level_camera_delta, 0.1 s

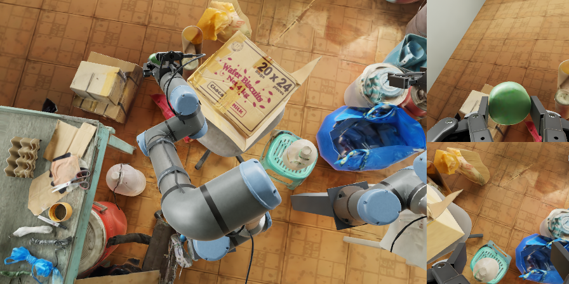R 534 859 334, -9 87 48, 98 0 19, 87. L -202 1083 465, -40 62 67, 91 35 22, 46. Camera 2105, 0 99 16, 100 0 0

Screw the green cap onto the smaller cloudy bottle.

L637469505494537518461
